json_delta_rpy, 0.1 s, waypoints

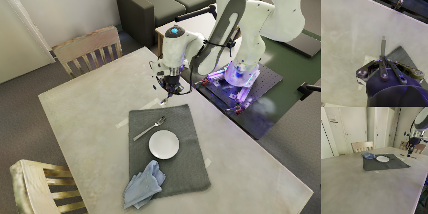R 396 -128 76, -1 0 -100, -29 96 0, 11. Camera 762 260 736, -34 -44 -83, -79 61 0

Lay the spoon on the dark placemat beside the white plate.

{"arm": {"position": {"x": 40.8, "y": 69.5, "z": 0.0}, "rotation": {"roll": 0.1, "pitch": -0.2, "yaw": 40.1}, "grip": 0.00}}
